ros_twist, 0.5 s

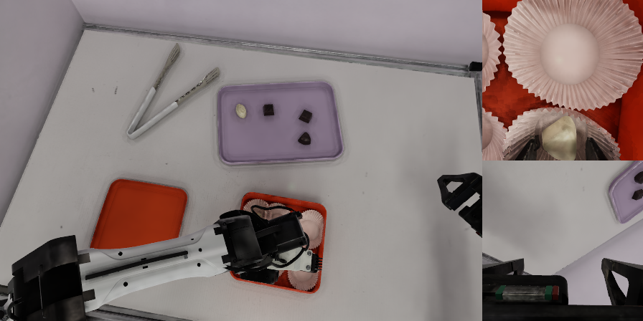R 345 -376 175, 65 13 -75, 33 84 43, 90. L 196 -55 25, -2 -27 -96, -100 2 1, 35. Camera 131 -14 758, 36 7 -93, 15 -99 -1

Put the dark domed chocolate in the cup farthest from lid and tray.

right_twist: {linear: {x: 0.000, y: 0.000, z: 0.000}, angular: {x: 0.00, y: 0.00, z: 0.00}}
right_gripper: {position: 0.090}
left_twist: {linear: {x: 0.123, y: 0.072, z: 0.117}, angular: {x: -0.18, y: -0.20, z: 0.72}}
left_gripper: {position: 0.035}
